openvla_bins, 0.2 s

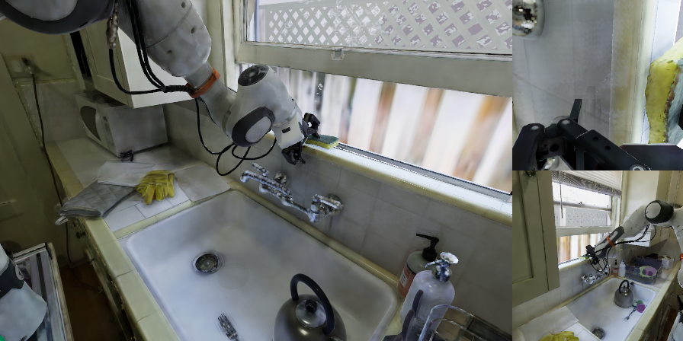R 169 -63 792, 51 41 75, 53 -84 10, 88. Camera 570, 1 -88 -47

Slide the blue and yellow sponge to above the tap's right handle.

110 119 145 128 128 127 255
